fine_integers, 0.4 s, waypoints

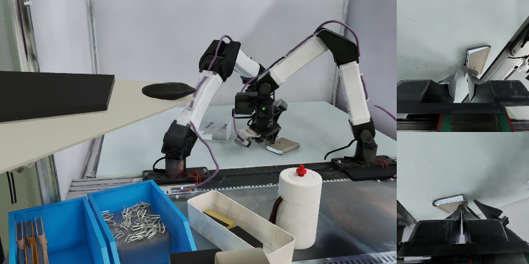R 182 -52 32, 29 -14 -95, 85 49 19, 0. L 237 -67 29, -32 -42 -85, -70 -49 51, 24. Camera -1033 393 534, 93 -14 -35, -15 -99 0
18177,-5194,3162,14366,24167,424,0,23720,-6694,2869,23231,-11434,-1370,2441

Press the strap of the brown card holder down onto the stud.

17259,-5641,1880,14673,24624,-45,0,22463,-7476,3785,23139,-11572,-1378,2399
